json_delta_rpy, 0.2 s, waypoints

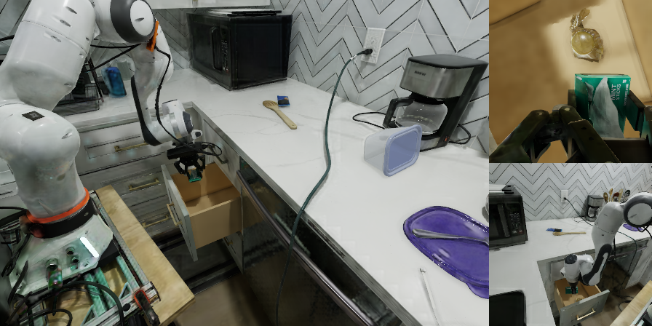R 458 195 -265, 5 -21 -98, -80 57 -17, 50. Camera 37 -609 404, 55 62 -56, 74 -67 -1

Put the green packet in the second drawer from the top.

{"arm": {"position": {"x": 7.6, "y": 9.9, "z": -77.0}, "rotation": {"roll": 1.6, "pitch": -0.6, "yaw": 2.6}, "grip": 0.56}}
